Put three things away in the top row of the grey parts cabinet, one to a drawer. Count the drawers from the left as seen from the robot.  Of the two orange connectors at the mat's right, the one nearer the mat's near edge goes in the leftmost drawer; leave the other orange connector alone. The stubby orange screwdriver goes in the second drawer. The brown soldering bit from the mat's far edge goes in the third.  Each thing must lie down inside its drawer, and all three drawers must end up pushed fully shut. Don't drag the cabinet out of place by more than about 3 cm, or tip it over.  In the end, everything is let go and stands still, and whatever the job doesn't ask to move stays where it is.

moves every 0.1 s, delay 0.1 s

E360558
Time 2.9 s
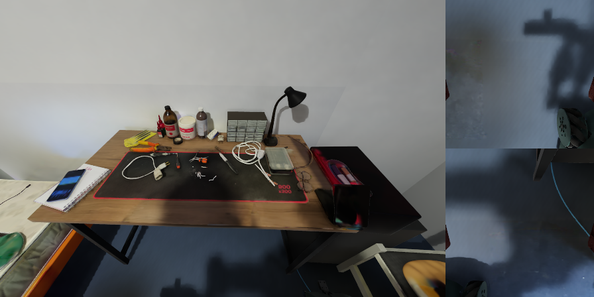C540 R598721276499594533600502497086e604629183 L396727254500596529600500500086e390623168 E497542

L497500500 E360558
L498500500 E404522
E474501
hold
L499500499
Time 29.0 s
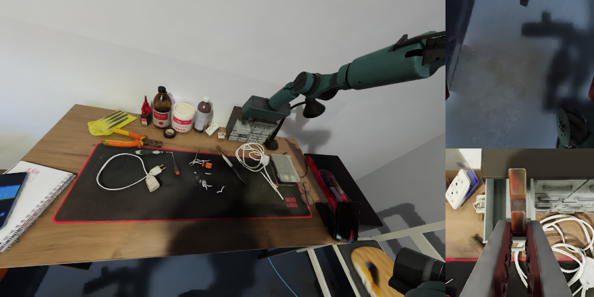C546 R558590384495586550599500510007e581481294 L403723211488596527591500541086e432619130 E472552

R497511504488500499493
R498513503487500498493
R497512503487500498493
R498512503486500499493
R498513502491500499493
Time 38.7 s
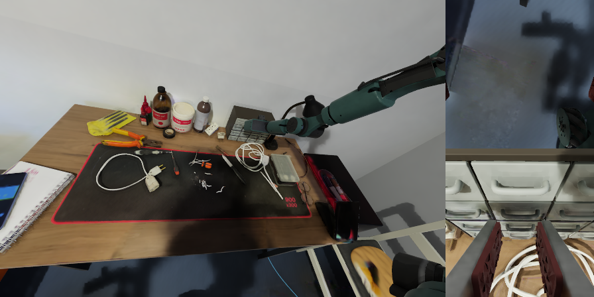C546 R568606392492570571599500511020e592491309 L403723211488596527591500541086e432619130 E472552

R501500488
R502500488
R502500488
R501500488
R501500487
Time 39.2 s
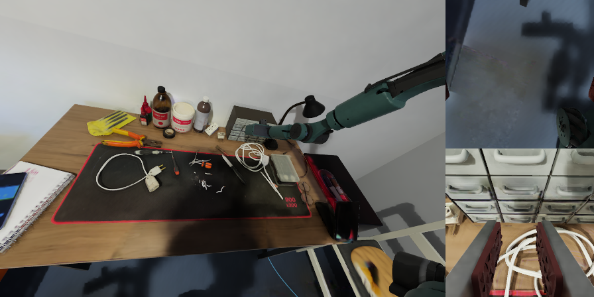C546 R569606385492570571599500511020e592489307 L403723211488596527591500541086e432619130 E472552

R501500488
R502500488
R502500488
R501499489
R500500494500500500524
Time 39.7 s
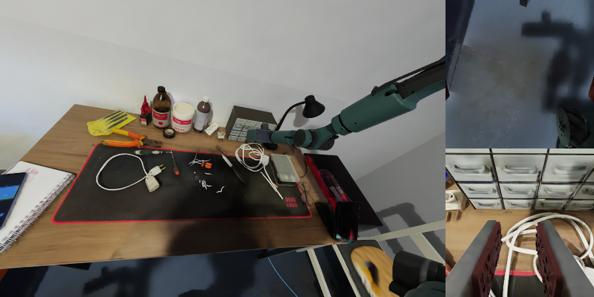C546 R570606379492570571599500511020e592487305 L403723211488596527591500541086e432619130 E472552

R500500498500500500524
R500500500500500500511
hold
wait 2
R501494493
R501489487
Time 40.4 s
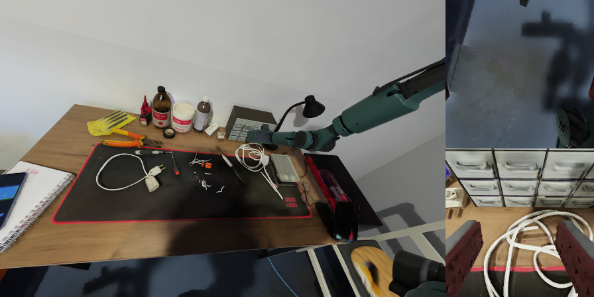C546 R570606377492570571599500511044e591486303 L403723211488596527591500541086e432619130 E472552

R489484486
R477481487
R480485491
R486490494
R493495497
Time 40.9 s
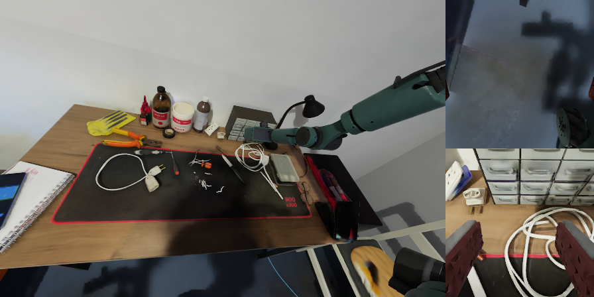C546 R563598371492570571599500511044e585481295 L403723211488596527591500541086e432619130 E472552

R498498499
hold
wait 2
R496503498499498500500e502501502
R486511494496493499500e504504507
R475521487492488497500e506508514
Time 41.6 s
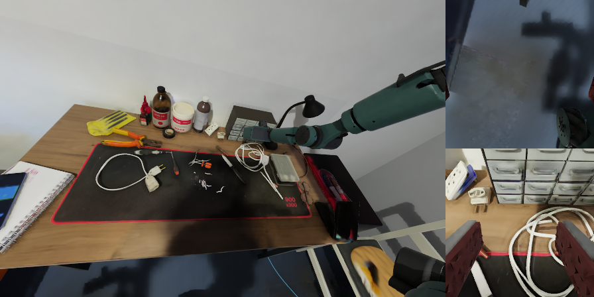C546 R561599370491571570599500513044e584480294 L403723211488596527591500541086e432619130 E472552

R465528481490482496500e508512520
R458531475489477496500e511516524
R454531471489473496500e513520527
R453528470489471498500e515524529
R455524471491470499500e518527530
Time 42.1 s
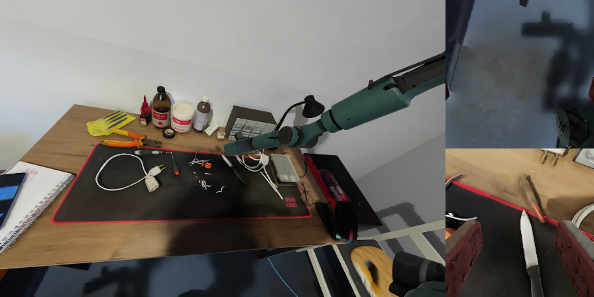C545 R539614357472584546585499553044e590489306 L403723211488596527591500541086e432619130 E472552

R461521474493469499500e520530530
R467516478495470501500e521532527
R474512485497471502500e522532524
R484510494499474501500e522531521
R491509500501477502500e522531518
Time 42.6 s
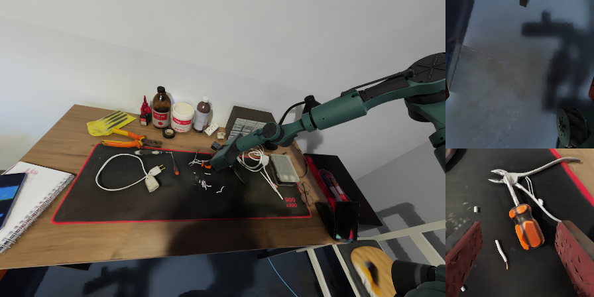C545 R521623346454587516542505591044e601504320 L403723211488596527591500541086e432619130 E472552

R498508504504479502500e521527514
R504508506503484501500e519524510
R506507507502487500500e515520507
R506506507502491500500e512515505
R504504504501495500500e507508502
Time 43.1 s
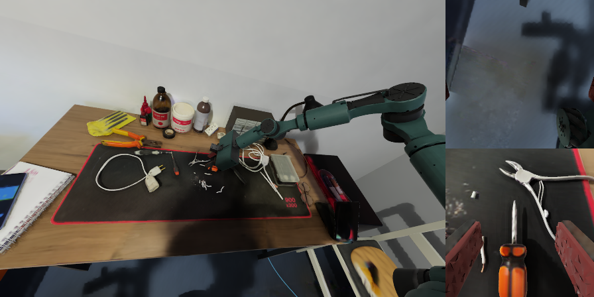C545 R521627349449586504510501599044e611517326 L403723211488596527591500541086e432619130 E472552

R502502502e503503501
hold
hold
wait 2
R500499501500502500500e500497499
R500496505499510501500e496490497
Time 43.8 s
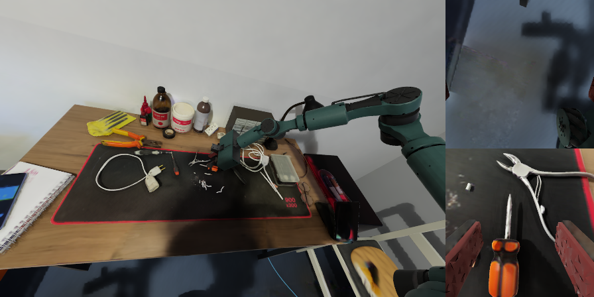C545 R522628350449586503507501600044e611518326 L403723211488596527591500541086e432619130 E472552

R502493512498520501500e491481493
R508490521498529500500e486474489
R519487531500536501500e484469485
R533484542502542502500e484466481
R550478551505546502500e484464478
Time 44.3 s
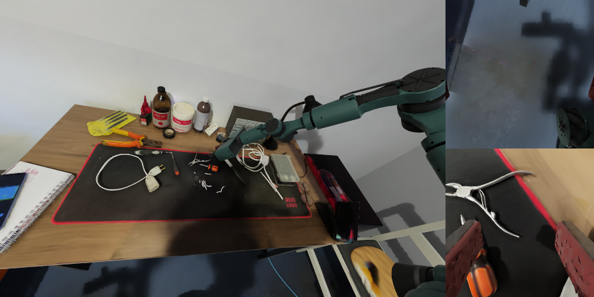C545 R527622361454585527555503583044e606507321 L403723211488596527591500541086e432619130 E472552

R562470555509545502500e484465476
R571465553512542503500e487470476
R569462544513538504500e490475478
R559465533512529503500e493481482
R536477518508517502500e496489489
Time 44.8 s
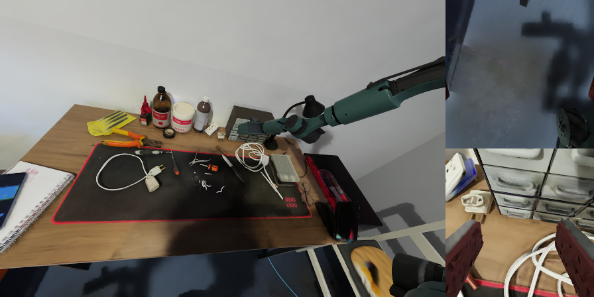C545 R561606387486574566598500521044e599491310 L403723211488596527591500541086e432619130 E472552

R514491507503506500500e499496496
R503498501
R501499500
hold
hold
